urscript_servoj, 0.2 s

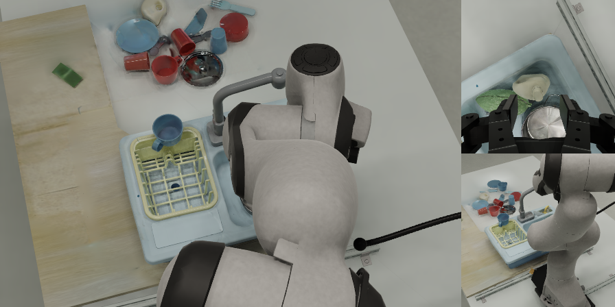R joints -24 -32 -10 -168 -16 136 55, 255 -184 182, -5 -9 -99, -86 51 0, 42. Camera -243 109 1294, 45 -12 -88, -26 -96 0
servoj([-0.4190, -0.5604, -0.1810, -2.9393, -0.2833, 2.3681, 0.9586])
rq_move(129)

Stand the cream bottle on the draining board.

servoj([-0.4203, -0.5208, -0.1872, -2.9501, -0.2922, 2.4164, 0.9639])
